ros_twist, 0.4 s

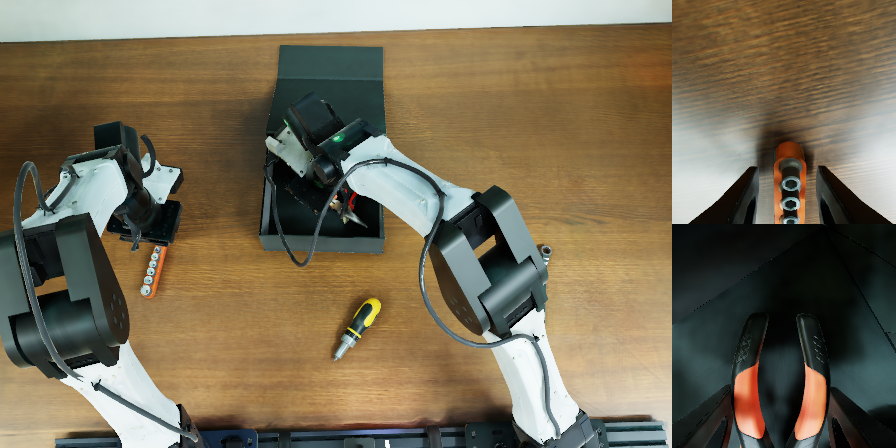R 419 68 34, 21 27 -94, 79 -61 0, 50. L 345 321 18, -1 0 -100, -19 -98 0, 34. Camera 28 29 896, 35 0 -94, -3 -100 -1

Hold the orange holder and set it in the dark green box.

right_twist: {linear: {x: 0.000, y: 0.000, z: -0.001}, angular: {x: -0.01, y: 0.01, z: 0.00}}
right_gripper: {position: 0.060}
left_twist: {linear: {x: 0.000, y: -0.001, z: 0.000}, angular: {x: 0.00, y: 0.00, z: 0.00}}
left_gripper: {position: 0.000}
